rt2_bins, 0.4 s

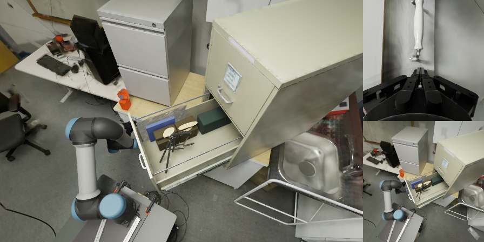R 574 294 -95, 80 -25 -54, -56 -2 -83, 1. Camera 43 -382 1114, 49 25 -83, 44 -90 -1

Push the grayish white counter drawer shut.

0 130 128 128 128 128 128 255
